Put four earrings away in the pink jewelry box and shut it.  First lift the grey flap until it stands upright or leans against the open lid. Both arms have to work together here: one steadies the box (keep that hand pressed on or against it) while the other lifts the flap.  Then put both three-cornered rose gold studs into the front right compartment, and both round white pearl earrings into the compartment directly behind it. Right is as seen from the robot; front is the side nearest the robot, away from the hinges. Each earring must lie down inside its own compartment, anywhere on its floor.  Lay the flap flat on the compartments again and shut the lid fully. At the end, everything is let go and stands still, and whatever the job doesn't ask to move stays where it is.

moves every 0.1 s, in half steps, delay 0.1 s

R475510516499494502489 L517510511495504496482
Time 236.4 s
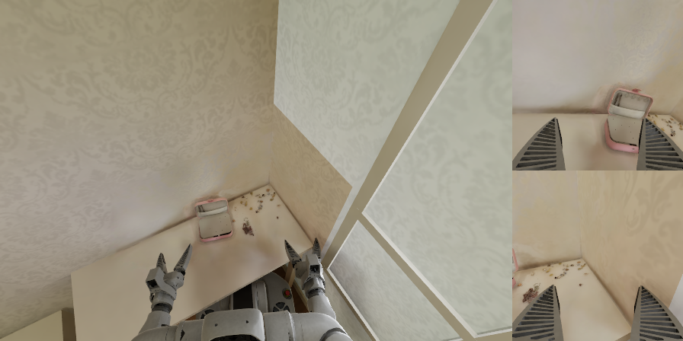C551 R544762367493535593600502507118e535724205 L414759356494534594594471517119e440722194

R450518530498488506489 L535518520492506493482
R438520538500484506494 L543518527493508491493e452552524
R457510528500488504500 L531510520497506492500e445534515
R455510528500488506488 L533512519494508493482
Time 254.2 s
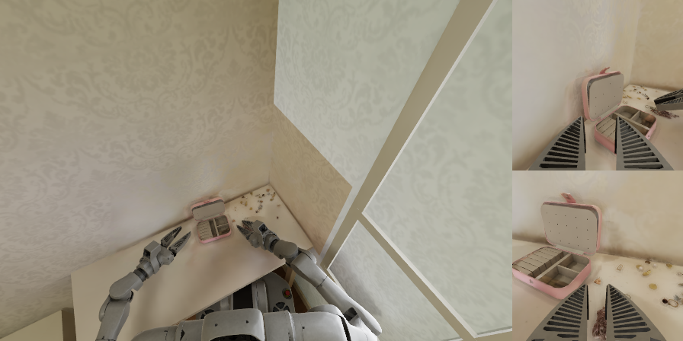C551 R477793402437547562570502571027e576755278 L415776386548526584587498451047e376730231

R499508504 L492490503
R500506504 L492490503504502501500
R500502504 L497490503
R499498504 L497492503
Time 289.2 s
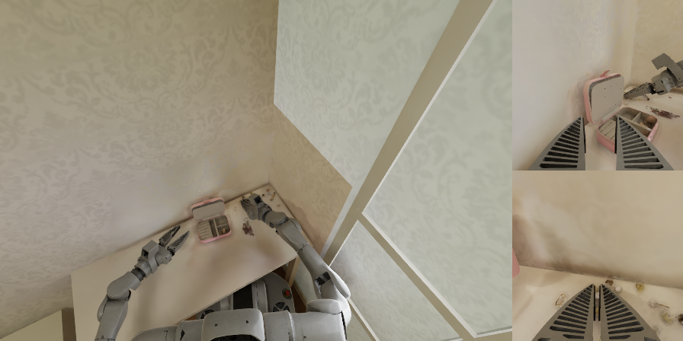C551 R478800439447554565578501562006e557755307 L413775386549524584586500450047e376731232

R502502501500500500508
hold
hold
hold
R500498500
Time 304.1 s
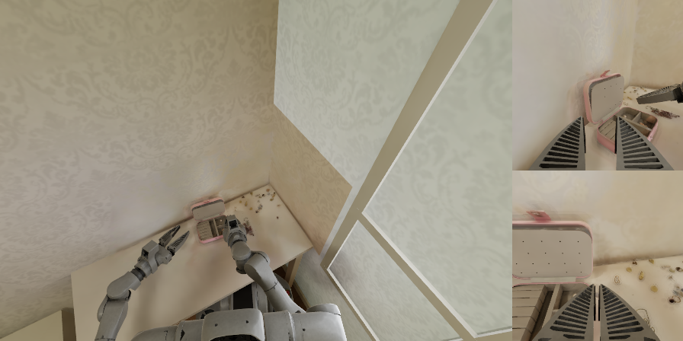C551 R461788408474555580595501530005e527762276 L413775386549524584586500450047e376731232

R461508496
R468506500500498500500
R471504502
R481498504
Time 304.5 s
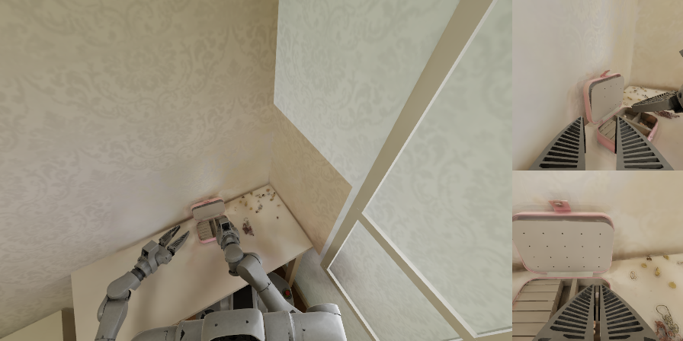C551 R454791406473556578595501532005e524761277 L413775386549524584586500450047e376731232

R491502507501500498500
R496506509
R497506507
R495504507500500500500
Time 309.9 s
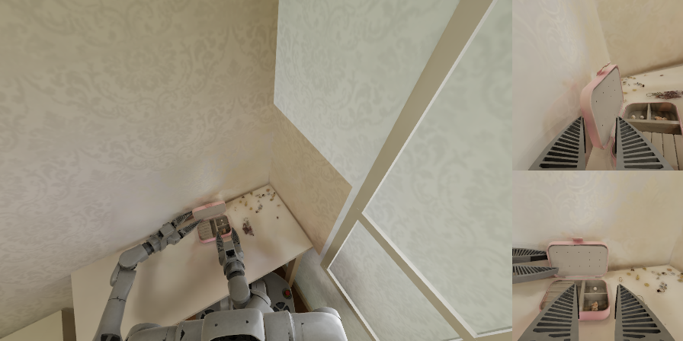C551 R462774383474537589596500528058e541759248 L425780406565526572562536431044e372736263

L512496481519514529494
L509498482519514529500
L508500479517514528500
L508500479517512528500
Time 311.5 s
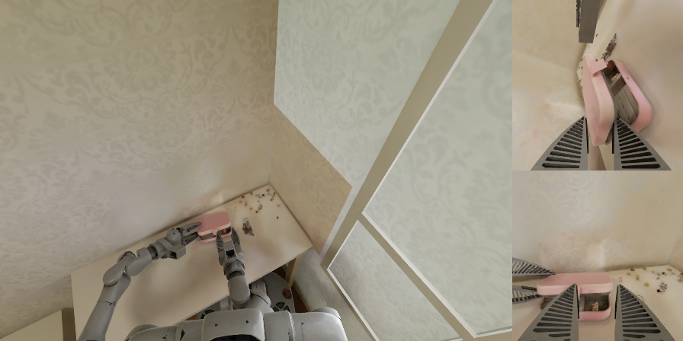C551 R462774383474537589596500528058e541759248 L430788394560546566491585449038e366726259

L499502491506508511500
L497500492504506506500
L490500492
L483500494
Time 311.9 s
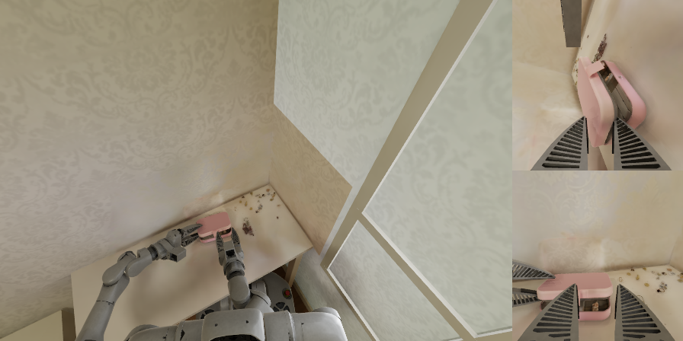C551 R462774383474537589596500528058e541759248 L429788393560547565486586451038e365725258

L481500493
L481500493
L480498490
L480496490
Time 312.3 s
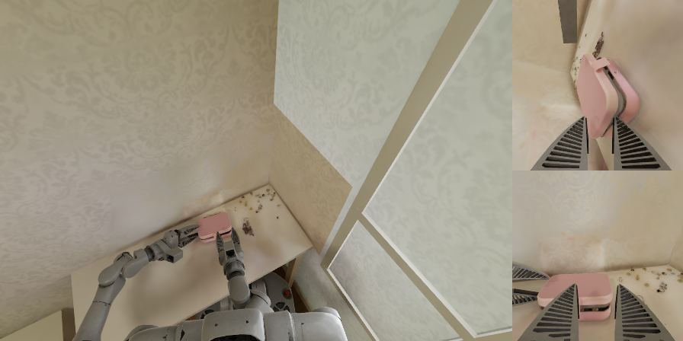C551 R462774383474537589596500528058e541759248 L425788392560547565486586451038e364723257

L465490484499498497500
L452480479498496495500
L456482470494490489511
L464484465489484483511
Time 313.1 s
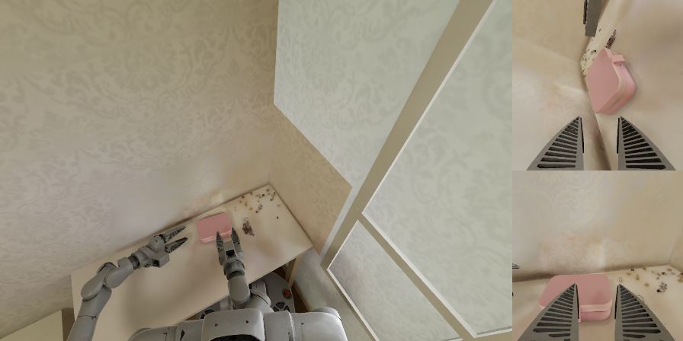C551 R462774383474537589596500528058e541759248 L412782385556543571505584445058e364720246

L491496486497492492500
L492496488496494494512
L489494489497492492512
L490494492497492492506
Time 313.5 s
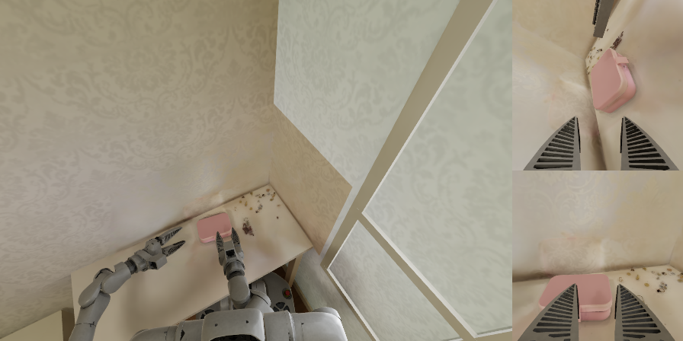C551 R462774383474537589596500528058e541759248 L410781382554542573512582444069e366720242

L493494491497494492500
L492494493498496495500
L492494493498496495500
L492492493497494492500
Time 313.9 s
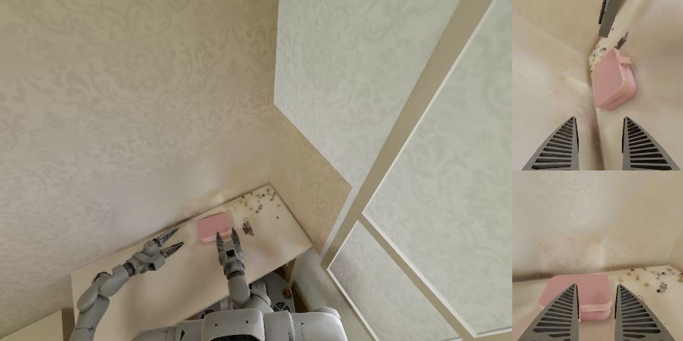C551 R462774383474537589596500528058e541759248 L409780381553541574517580443069e366720239

L494494493498496495500
L497498497
hold
hold
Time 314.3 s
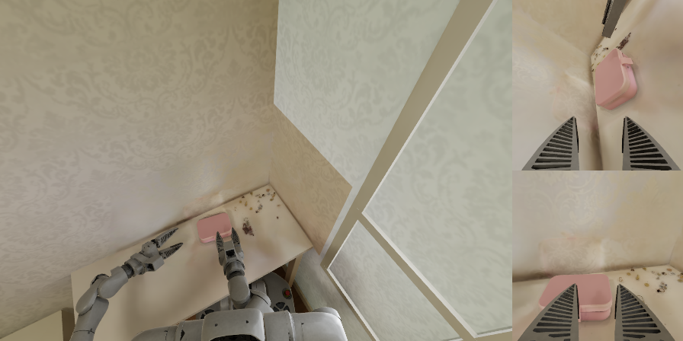C551 R462774383474537589596500528058e541759248 L408779380553541574519579442069e367720238

hold
hold
hold
hold
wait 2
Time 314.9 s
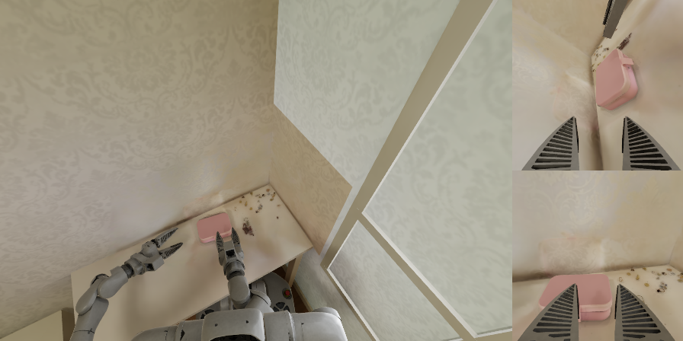C551 R462774383474537589596500528058e541759248 L408779380553541574520579442069e367720238

hold
hold
hold
hold
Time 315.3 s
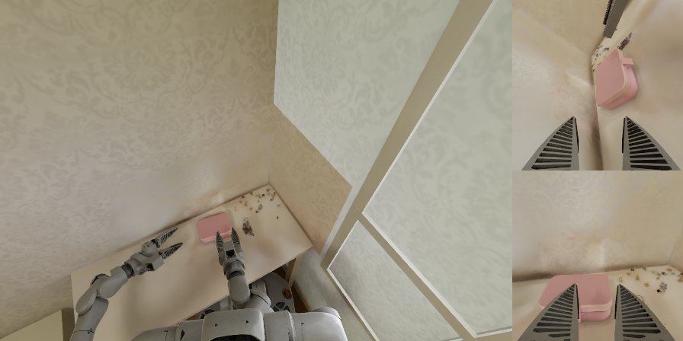C551 R462774383474537589596500528058e541759248 L408779380553541574520579442069e367720238

hold
hold
hold
hold
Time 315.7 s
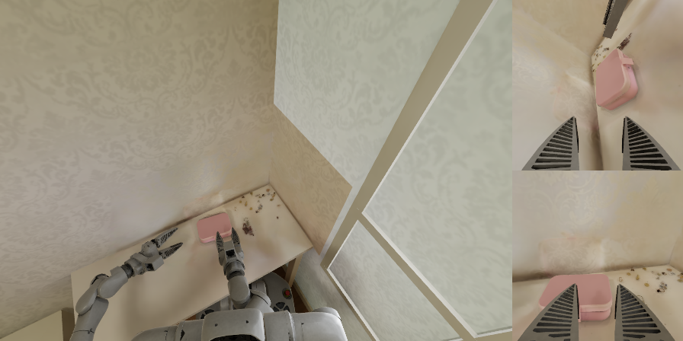C551 R462774383474537589596500528058e541759248 L408779380553541574520579442069e367720238

done
